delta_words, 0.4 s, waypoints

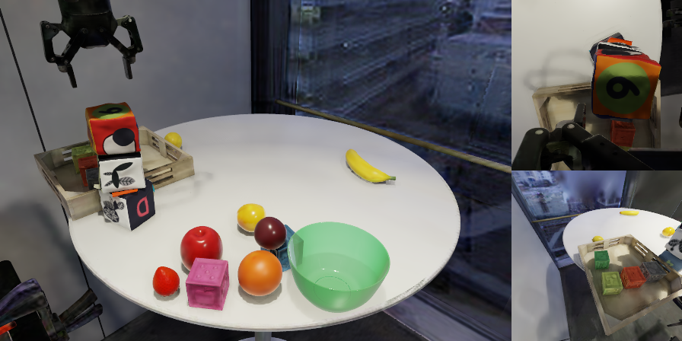R -268 164 615, 0 100 2, -84 1 -54, 88. Camera 448, 0 48 88, 100 0 0

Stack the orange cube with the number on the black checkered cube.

R up 2 near 2 tipnear 1 tipleft 1
